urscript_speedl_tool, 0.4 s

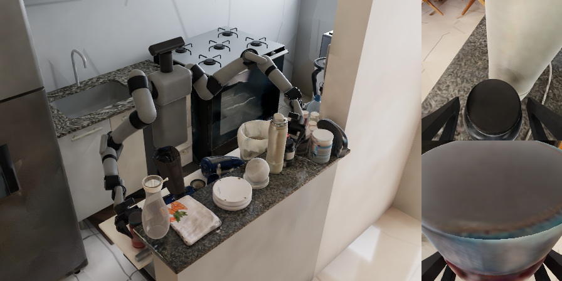R -283 1216 1146, 63 34 -70, -75 0 -67, 65. L 335 1030 1483, -40 50 -76, -89 -1 46, 68. Camera 1284, 0 56 83, 100 0 0

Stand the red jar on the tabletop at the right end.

speedl(in_tool([-0.009, 0.000, 0.004, -0.02, -0.02, 0.02]), a=5) # right
rq_move(3) # right
speedl(in_tool([0.002, -0.001, 0.004, 0.01, 0.00, 0.01]), a=5) # left
rq_move(181) # left
